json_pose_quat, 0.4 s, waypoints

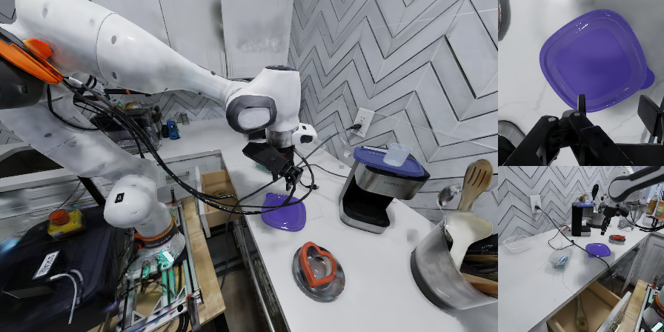R 435 -156 151, 12 -1 -99, -23 97 -4, 55. Camera 157 -478 515, 35 74 -57, 90 -44 -2
{"arm": {"position": [0.435, -0.156, 0.151], "rotation": [0.060, -0.117, 0.991, -0.014], "gripper": 0.055}}

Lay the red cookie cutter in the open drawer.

{"arm": {"position": [0.401, -0.258, 0.146], "rotation": [0.032, -0.367, 0.929, -0.005]}}
